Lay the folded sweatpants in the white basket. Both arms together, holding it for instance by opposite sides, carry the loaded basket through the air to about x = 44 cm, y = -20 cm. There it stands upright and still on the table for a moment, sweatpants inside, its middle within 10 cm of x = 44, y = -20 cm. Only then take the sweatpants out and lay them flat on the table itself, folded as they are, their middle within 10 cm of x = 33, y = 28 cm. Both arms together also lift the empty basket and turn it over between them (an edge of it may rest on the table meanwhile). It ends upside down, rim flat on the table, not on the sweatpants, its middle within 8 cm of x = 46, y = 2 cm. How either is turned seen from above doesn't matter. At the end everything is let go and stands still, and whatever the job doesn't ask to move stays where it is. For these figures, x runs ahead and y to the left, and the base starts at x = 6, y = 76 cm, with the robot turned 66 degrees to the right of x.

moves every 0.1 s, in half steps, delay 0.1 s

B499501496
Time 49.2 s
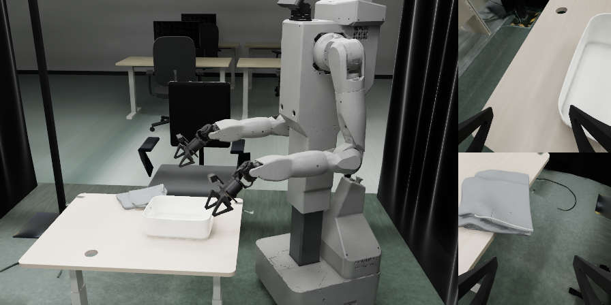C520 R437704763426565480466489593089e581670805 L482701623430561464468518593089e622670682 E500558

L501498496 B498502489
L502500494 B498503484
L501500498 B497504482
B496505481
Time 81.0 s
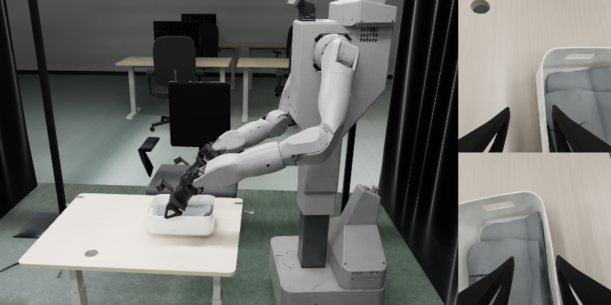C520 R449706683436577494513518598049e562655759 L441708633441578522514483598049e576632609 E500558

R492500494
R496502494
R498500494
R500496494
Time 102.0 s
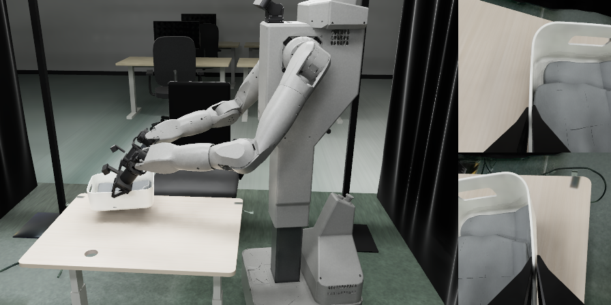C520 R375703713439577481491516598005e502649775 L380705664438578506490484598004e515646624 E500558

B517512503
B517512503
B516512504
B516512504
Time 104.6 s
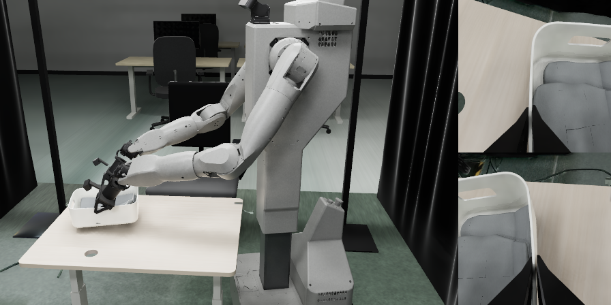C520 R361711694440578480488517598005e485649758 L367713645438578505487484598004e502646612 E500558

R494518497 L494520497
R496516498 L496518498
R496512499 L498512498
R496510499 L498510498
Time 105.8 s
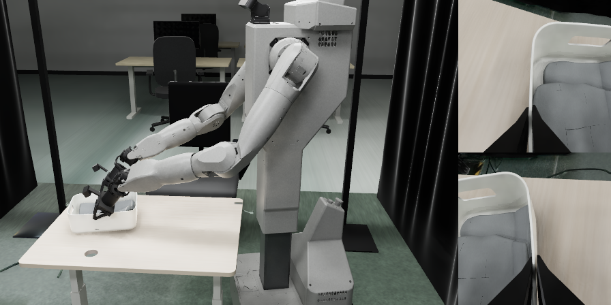C520 R359718694439577479488517598005e484648754 L365719645437578504487484598004e501646615 E500558

R504506502 L504508499
R504506502 L504508499
R504506502 L504508499
R504504501 L504506499
R504504501 L504506499
R502504502 L502504498
hold
R502502500500500500540 L502502500500500500540
R502502500500500500540 L502502498500500500540
R500502502502500500540 L501500492494500501538
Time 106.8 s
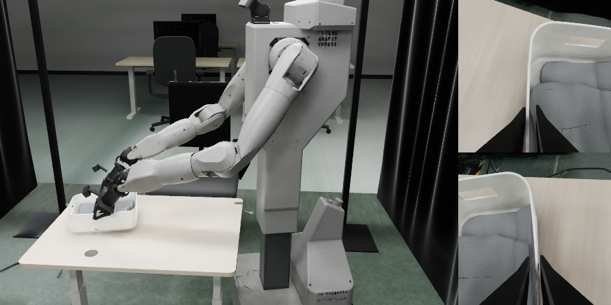C520 R359718693440577479488518598023e484648754 L365719647437577508488480597022e500646615 E500558

R497500508504500501521 L501502480492498499518
R497498510502500500508 L501502478494498499506
R497498508 L500502484
R497500506 L500502488
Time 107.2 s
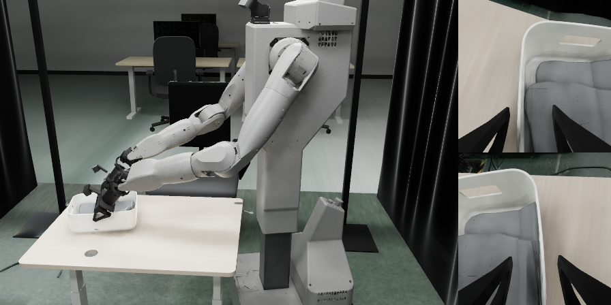C520 R360718692440577478488519598053e484648754 L365719648437577507488482598050e500646616 E500558

R498500504 L501502490
R498498504 L501500494
R498496502 L501498496
R498494502 L500496498
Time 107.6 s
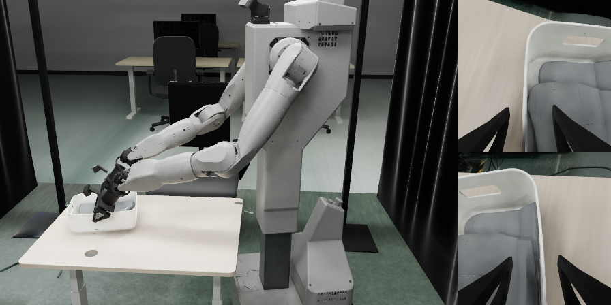C520 R360718692440577478488518598053e484648754 L365719646437577506488483598050e500646615 E500558

R500478502 L500480500
R500462500 L502464502
R501448492 L500446500502504502500
R508446487502498502500 L501440496504506502500
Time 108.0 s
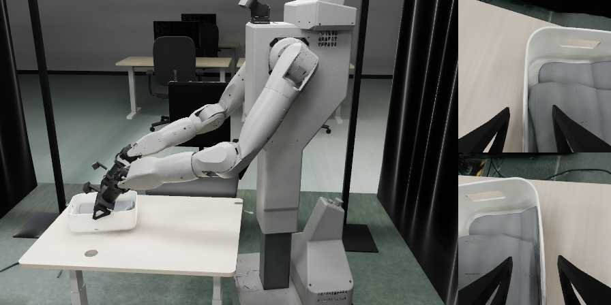C520 R360713692440577479487517598053e484648756 L366715647437577506489484598050e501646613 E500558

R519462462504494502500 L504456482503516506500
R527480445506492501500 L508476471503524508500
R533498434508490499500 L513494459503530510500
R537500418508488501500 L514500451503532510500
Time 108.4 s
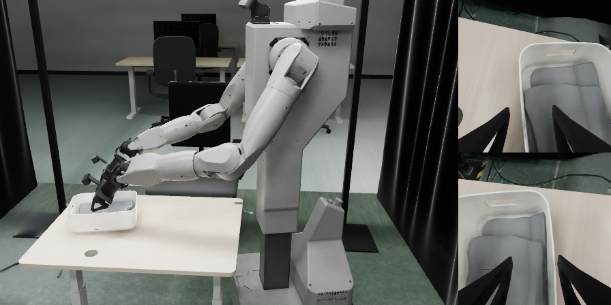C520 R361706689439577480486514598053e485648757 L366707646435574515500480598050e503645606 E500558

R524498441504492502500 L507498465501518508500
R521496446504494502500 L500492466501518508500
R523498442508492501500 L501490476504530513500
R518500458506494501500 L503494480503522508500
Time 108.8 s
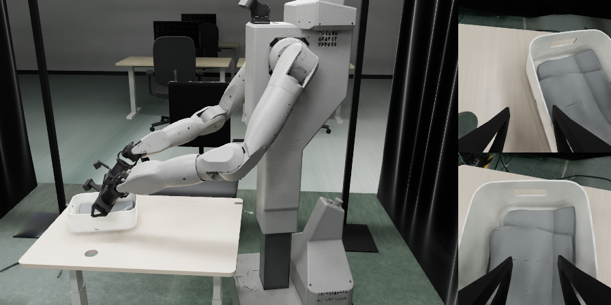C520 R367706676440577479479510597053e485649751 L369709638435571527517479596050e506642596 E500558

R524498443504492501500 L501498458501518508500e503488478
R526498437508492503500 L505496462503526510500
R520500452506494501500 L505500476503520508500
R518510454504494501500 L502498466501520508500
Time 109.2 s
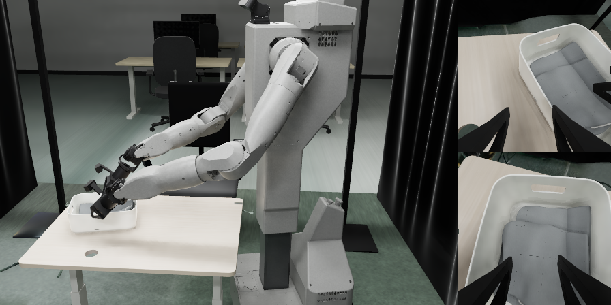C520 R372707666440578481474503597053e485649746 L371708635437564544539478589050e506638591 E500558

R517518458504494501500 L505498474505528511500
R511516473 L503496478501520506500
R506522483 L500496472501514506500
R503528490500498500500 L503496478503518508500
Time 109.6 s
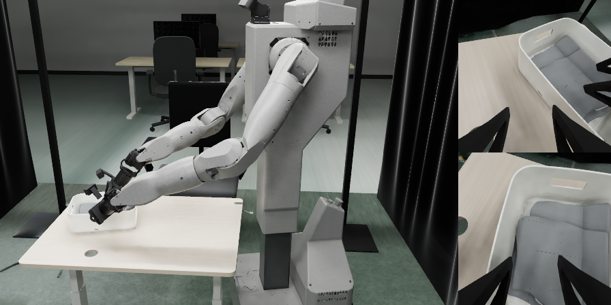C520 R374709660440578482471500596053e485649742 L372708631441560554553478582050e505635588 E500558

R503532492 L503498480503520508500
R503524494 L502500482501514504500
R501514494 L500496486501514504500
R499510494 L499494490501516506500
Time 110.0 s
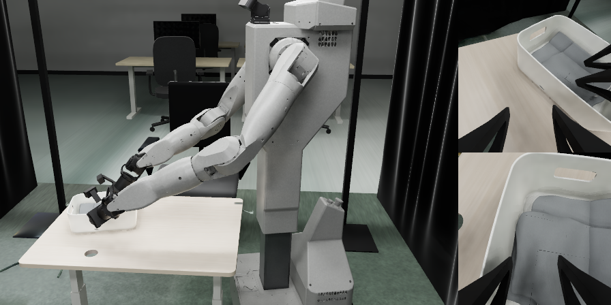C520 R375714659441578482470500596053e485649740 L374708626446557562563480575050e503633588 E500558

R499512496 L499496490501514506500
R501512496 L501496494503514506500
R501508496 L500498502503510504500
R501502496 L498500500502508502500
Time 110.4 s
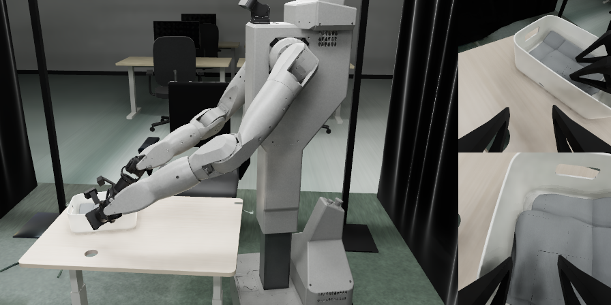C520 R375716659441578482470500596053e485649739 L375708623449554567571481568050e500632589 E500558

R501500496 L502498500501512504500
L500498502502508502500
L496496503
R501498496 L497496510
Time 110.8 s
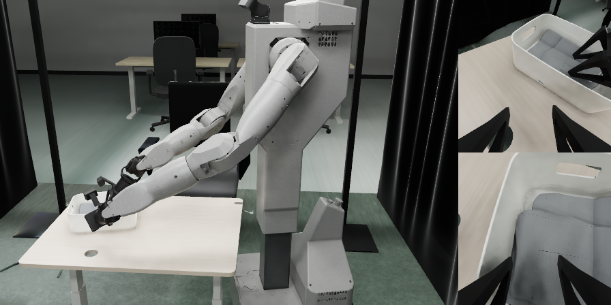C520 R375717659441578482470500596053e485649739 L375708621452553570575482564050e498631590 E500558

L498498512
L499498510
L499498508
hold
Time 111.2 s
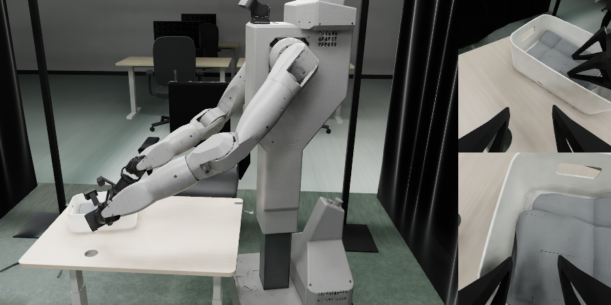C520 R375717659441578481470500596053e485649739 L375708623452552570575482564050e498631591 E500558

hold
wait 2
R501506496
R501510492500498498500
R501514490499496496500
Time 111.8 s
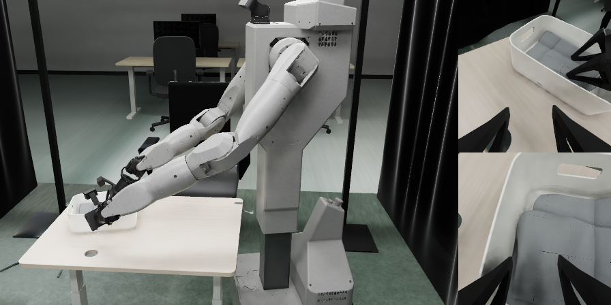C520 R375717658441578481470500595053e485649738 L375708623452552571575482564050e498631591 E500558

R499508494
R496506498
R499510496499498496500
R499514492499496496500
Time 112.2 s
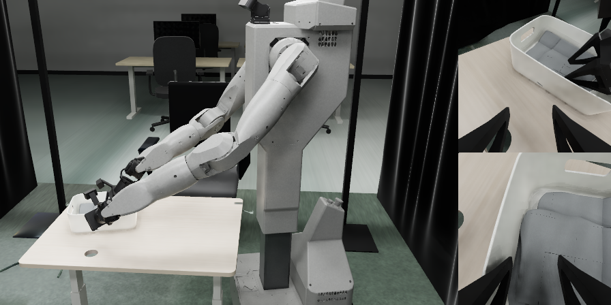C520 R375719657442579479468502595053e485648737 L375708623452552571575482564050e498631591 E500558

R499514494
R498514498500498498500
R501514496
R500516500
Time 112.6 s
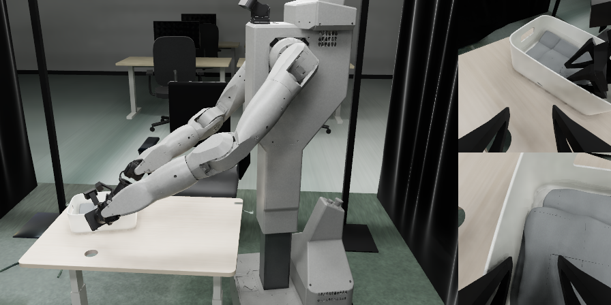C520 R375721655444580477466503594053e484647735 L375708623452552571575482564050e498631591 E500558

R500518500
R502516498
R502510500
R500510498
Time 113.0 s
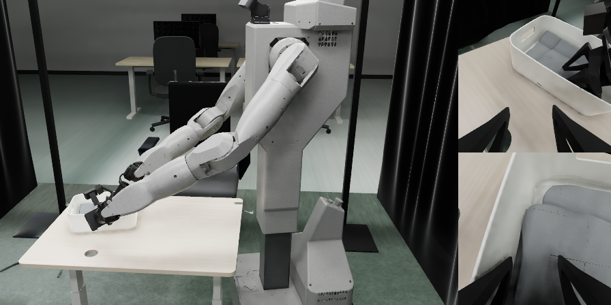C520 R375724655444580478467503594053e483646733 L375708623452552571575482564050e498631591 E500558

R502516498
R502518500
R502512498
R502512498
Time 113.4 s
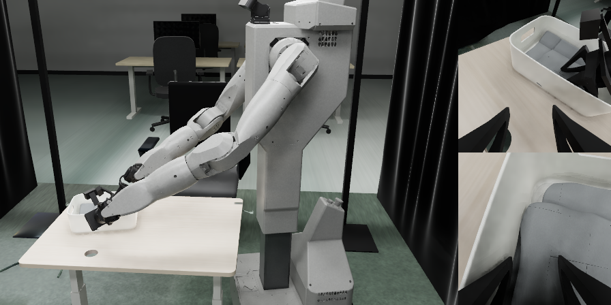C520 R374726655444580477467503594053e483646732 L375708623452552571575482564050e498631591 E500558

R502516500
R504520501
R506516501
R506518503
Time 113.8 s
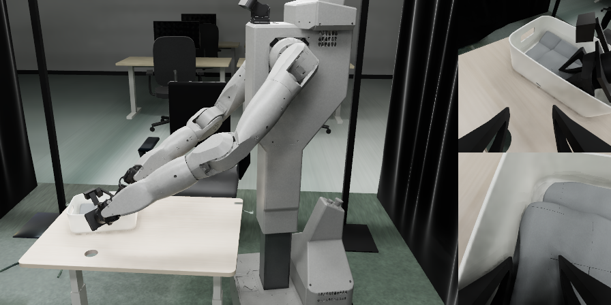C520 R374727655444579477466504594053e483645730 L375708623452552571575482564050e498631591 E500558

R500500500500500500500
R500500500
R502502502
R504504501
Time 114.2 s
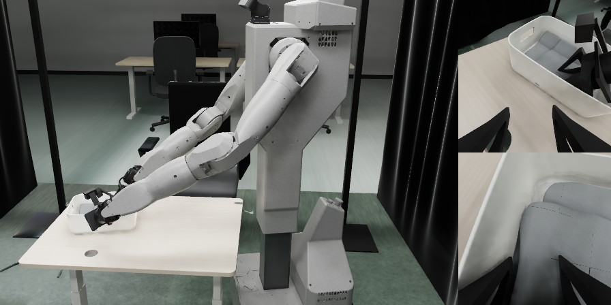C520 R373727654443579477467504594053e483645730 L375708623452552571575482564050e498631591 E500558

R502504502
R502510502500500500460
R502512500500500500460
R503514506502500498460
R503510508502500498464
